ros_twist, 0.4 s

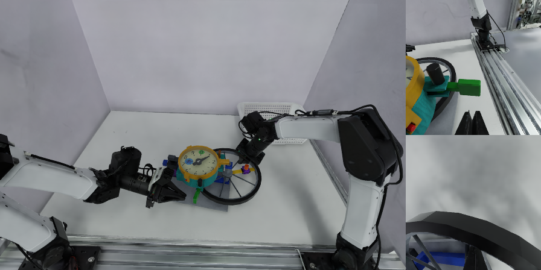R 354 -149 64, 20 29 -94, -50 -79 -35, 0. L 137 68 149, -14 -96 -26, -98 17 -7, 0. Camera -174 11 666, 75 0 -66, 2 -100 2

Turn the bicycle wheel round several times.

right_twist: {linear: {x: 0.029, y: 0.058, z: 0.008}, angular: {x: 0.00, y: -0.01, z: -0.02}}
right_gripper: {position: 0.000}
left_twist: {linear: {x: 0.000, y: 0.000, z: 0.000}, angular: {x: 0.00, y: 0.00, z: 0.00}}
left_gripper: {position: 0.000}
